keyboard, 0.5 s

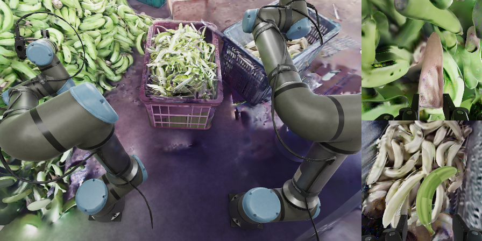R 475 692 825, 29 91 28, 78 -6 -63, 59. L -583 690 759, -42 53 73, 9 -78 62, 32. Camera 1027, 2 88 48, 100 -2 0

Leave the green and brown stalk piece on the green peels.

R> x1 L> d12 r20 s16 x32
